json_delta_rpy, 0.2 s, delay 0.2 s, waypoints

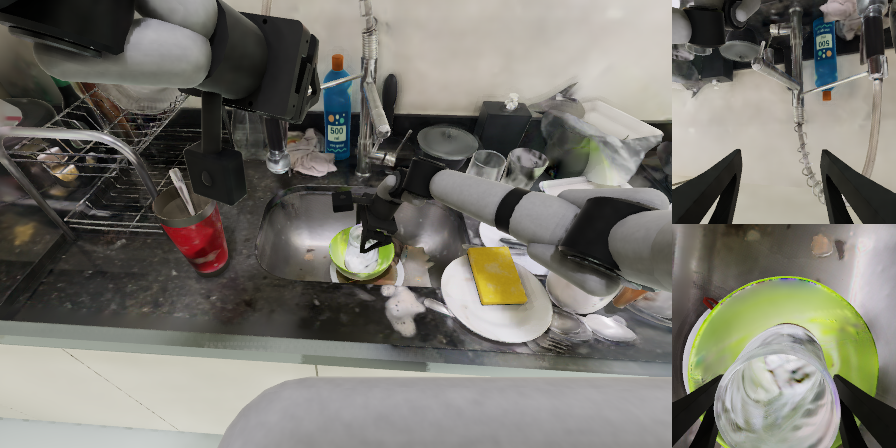R 567 4 -44, -3 37 -93, 100 8 -1, 68. L 390 108 384, 75 -33 -57, 40 91 1, 50. Base. Camera 62 60 529, 69 1 -72, 0 -100 -1

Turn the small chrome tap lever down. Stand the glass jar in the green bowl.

{"right": {"position": {"x": 0.0, "y": 2.0, "z": 0.0}, "rotation": {"roll": -0.4, "pitch": 0.5, "yaw": -0.3}, "grip": 0.29}, "left": {"position": {"x": -0.1, "y": 0.6, "z": 0.8}, "rotation": {"roll": -0.2, "pitch": 0.5, "yaw": 0.4}, "grip": 0.56}}
